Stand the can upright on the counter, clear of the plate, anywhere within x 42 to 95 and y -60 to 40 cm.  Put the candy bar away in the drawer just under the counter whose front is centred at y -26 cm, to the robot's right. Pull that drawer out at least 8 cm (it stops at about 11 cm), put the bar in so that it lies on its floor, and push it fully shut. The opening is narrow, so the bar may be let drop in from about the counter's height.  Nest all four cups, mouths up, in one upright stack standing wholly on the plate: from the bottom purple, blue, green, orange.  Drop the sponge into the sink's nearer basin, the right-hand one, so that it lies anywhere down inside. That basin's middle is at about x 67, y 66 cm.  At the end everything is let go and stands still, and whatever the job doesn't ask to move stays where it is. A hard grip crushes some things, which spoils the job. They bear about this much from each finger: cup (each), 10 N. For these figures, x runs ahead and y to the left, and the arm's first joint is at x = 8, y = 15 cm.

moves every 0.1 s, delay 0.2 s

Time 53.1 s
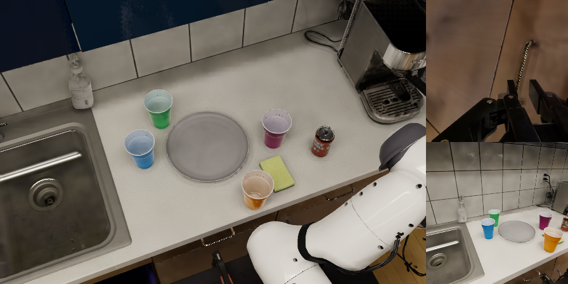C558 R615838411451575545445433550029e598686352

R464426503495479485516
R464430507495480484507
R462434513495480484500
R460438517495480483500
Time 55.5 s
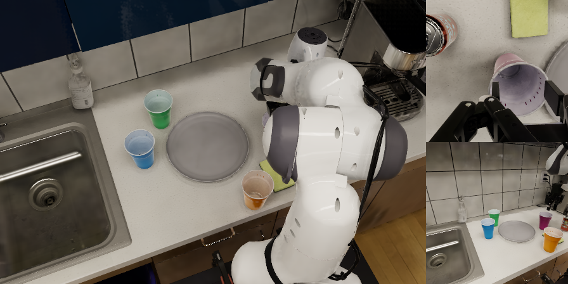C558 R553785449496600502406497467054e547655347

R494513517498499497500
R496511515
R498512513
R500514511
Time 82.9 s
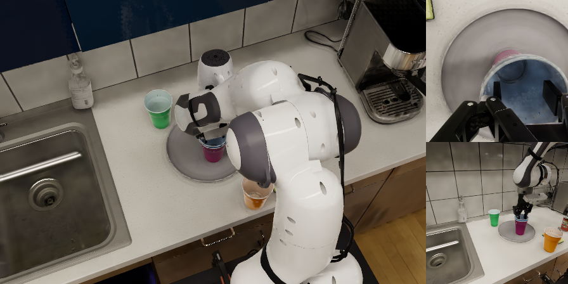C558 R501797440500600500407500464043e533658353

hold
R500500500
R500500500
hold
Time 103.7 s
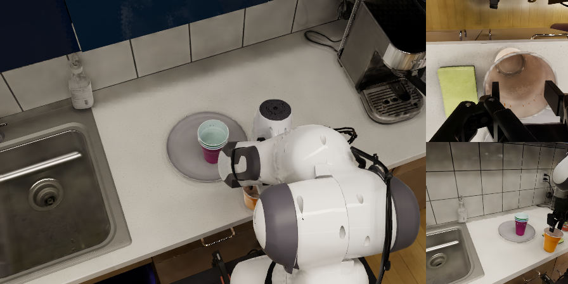C558 R533792399499600501407500464054e542648313

R498511502
R498513502
R499514503
R499513503
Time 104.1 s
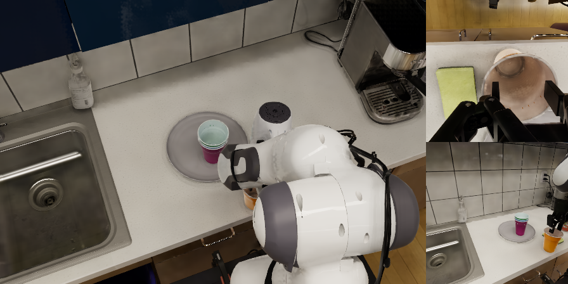C558 R533793399499600501407500464054e542648314

R499514503
R499515503
R499514503
R499514503
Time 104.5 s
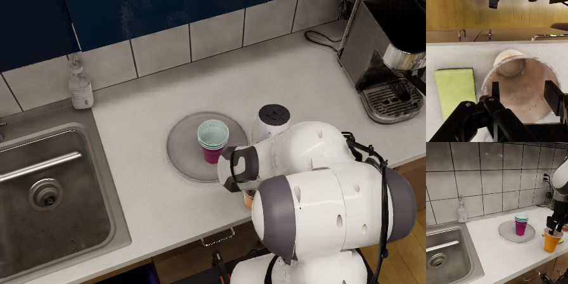C558 R533795399499600501407500464054e541648316

R498515503
R498513503
R498513502
R498512502
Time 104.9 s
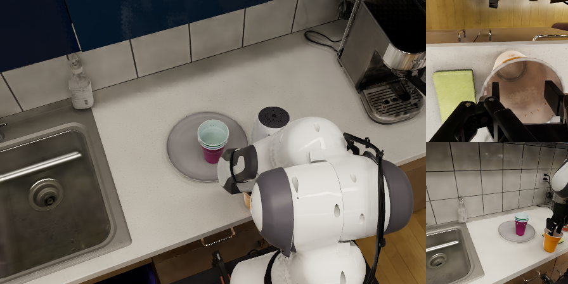C558 R533798399499600501407500464054e541648319

R498512502
R498512502
R498513502
R498513501
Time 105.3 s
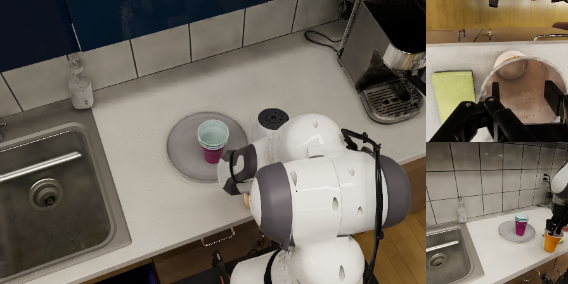C558 R533799399499600501407500464053e541648321

R498512501
R498511501
R498509501
R498508501
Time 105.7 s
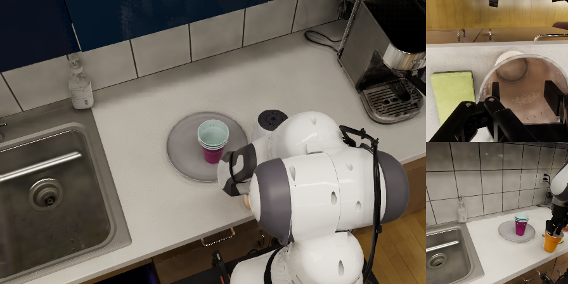C558 R533800399499600502407500464053e541649323

R498508501
R498508502
R498507502
R498506501
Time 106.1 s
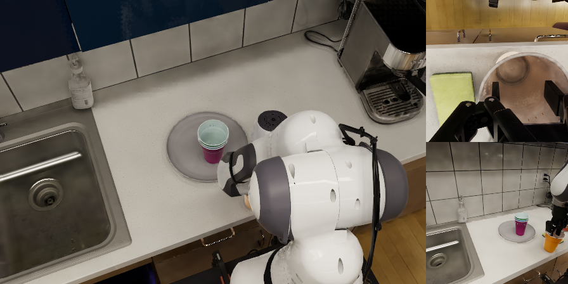C558 R533801399499600502407500464053e540649324

R498505500
R500500500500500500500
R500500500
hold
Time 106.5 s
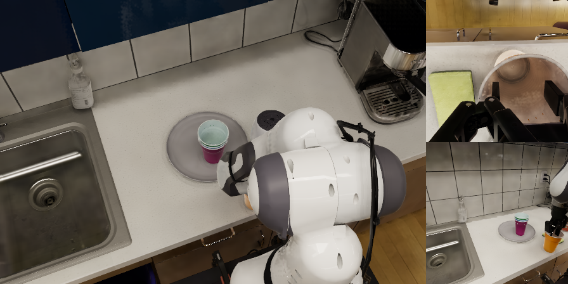C558 R533802400499600501407500464053e540649325

hold
R500487500
R499474501
R493453508501500501500
R487434516503500501500
R478421525504500501500
R473417529505501501500
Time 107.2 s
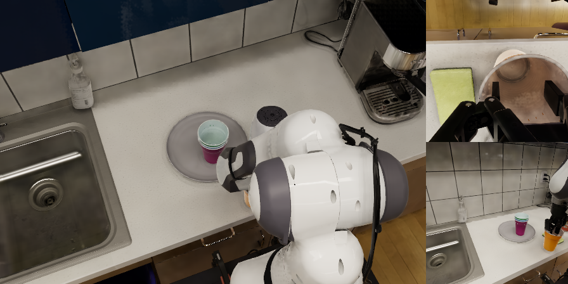C558 R532796402499600501407500464053e541648320

R468420532505502501500
R467425534504502502500
R465435537503503502500
R464443540503503501500
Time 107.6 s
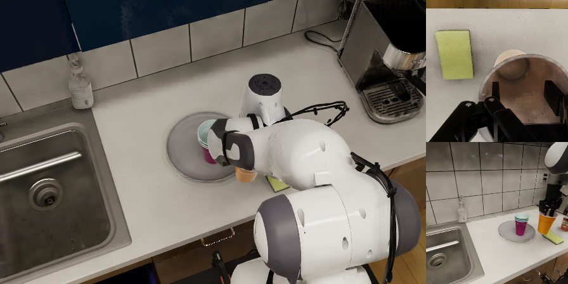C558 R523774413497600507408500462053e542648309

R465458539502503501500
R467471537501503500500
R471482534500503500500
R479489527499503500500
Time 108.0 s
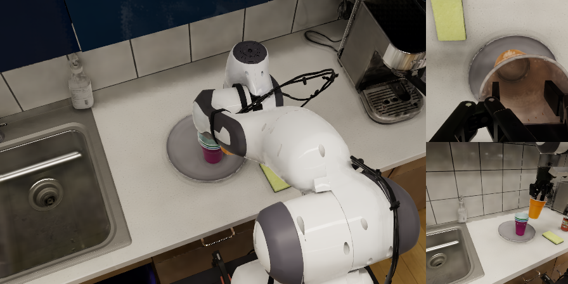C558 R513760423495599511408500462053e541648309

R483494523498504500500
R486496520498504500500
R488497517498503499500
R489497514499503499500
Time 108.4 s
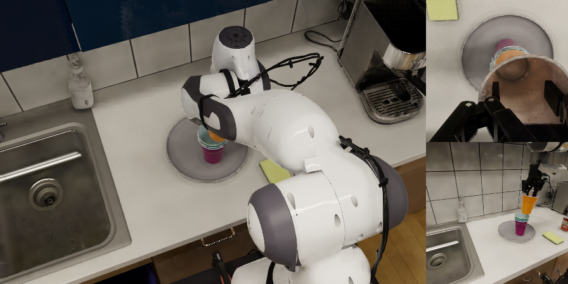C558 R506758431494599512408500462053e539648317

R491496512499503499500
R493495510499503499500
R496497508499503499500
R498499505499503499500
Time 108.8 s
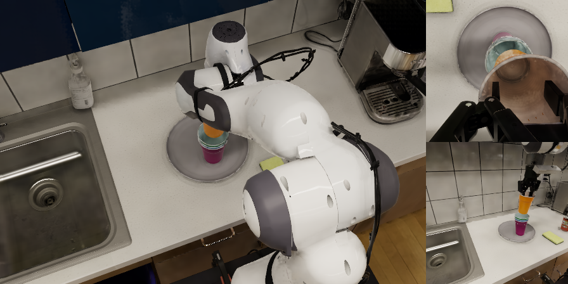C558 R503760435494599511408499462053e538649322

R499501504500503499500
R499501503500503499500
R499498503501503499500
R500496504501503499500
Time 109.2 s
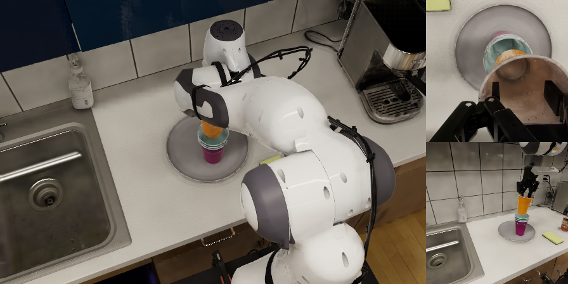C558 R502762436494599510408499462053e537649325

R500494504501503499500
R501493504501503499500
R501493504501503499500
R501493503501503499500
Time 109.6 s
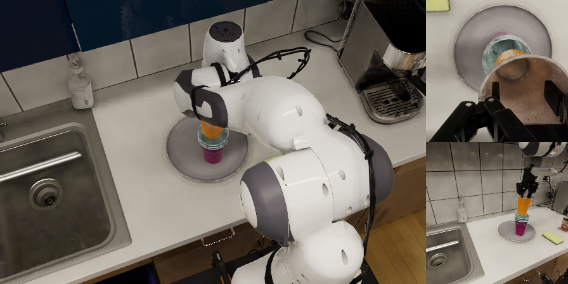C558 R502762436494599510408498462053e537649326

R501494502501503499500
R502496501
R502497500
R503498499
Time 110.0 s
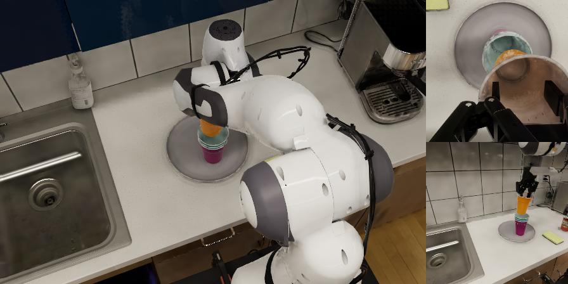C558 R501761437494599511407498464053e537649326

R503499498
R502499498
R502499498
R501499497
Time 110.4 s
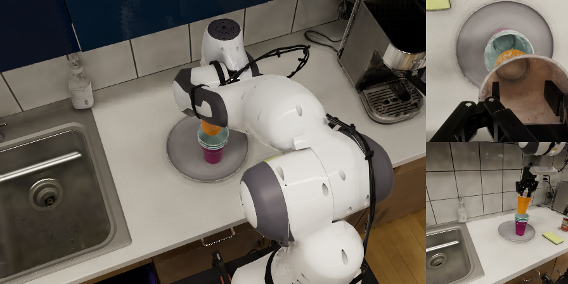C558 R501761438495599511406499465053e537649326

R501499498
R501499498
R501499498
hold
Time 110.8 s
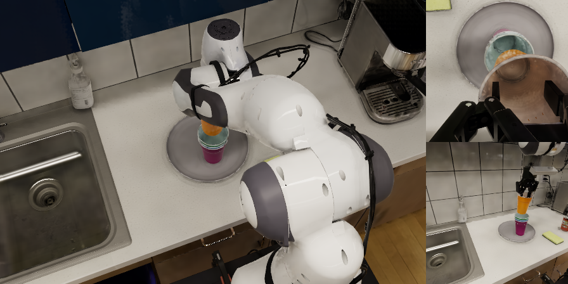C558 R502761437495599511406500465053e537649325

hold
hold
hold
hold
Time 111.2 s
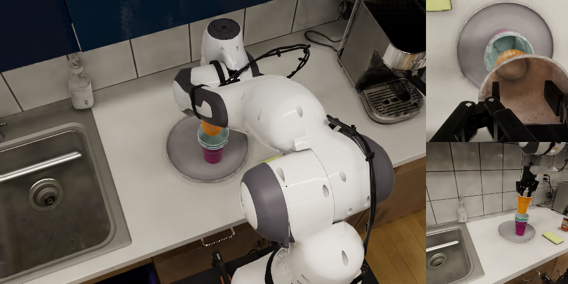C558 R502760437495599511406500465053e537649326

R501516500499500499500
R501531501497500499500
R501536502497500499500
R499539506
R498539509
R497537510500500500500
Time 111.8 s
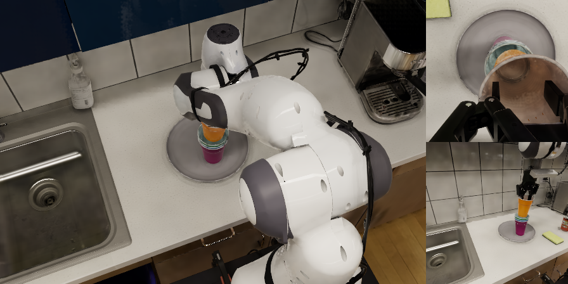C558 R502766436497600508407500464053e536649328

R497536510
R497535511497500499500
R496535512494500497500
R496533514494500498500
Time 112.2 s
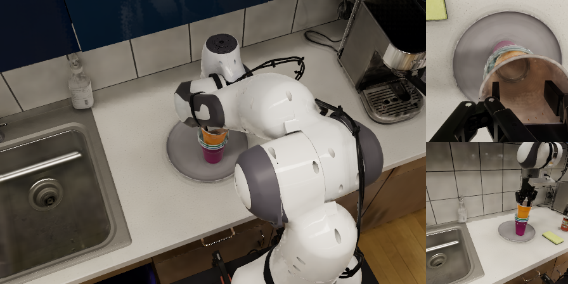C558 R502775436497600506407500464053e535651334

R495530514495500498500
R496526513497501499500
R497522511
R497518510
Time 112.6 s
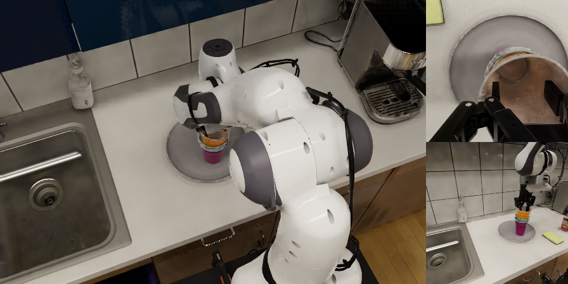C558 R502784437499600501407500464053e533653341

R497516510
R497513510
R497513510
R497514510
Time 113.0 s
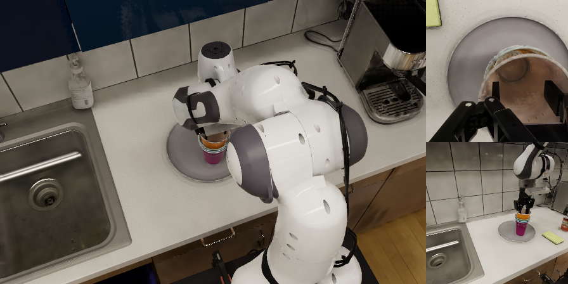C558 R502788437500600499407500464053e533654345

R497515510
R497513510
R498511509
R498508509
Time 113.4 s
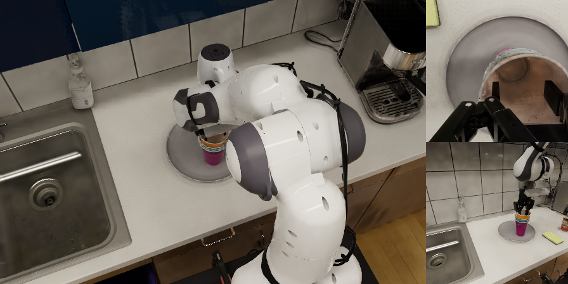C558 R502789437500600499407500464053e532655346

R498507510
R498506510
R497506510
R498506508501500500490
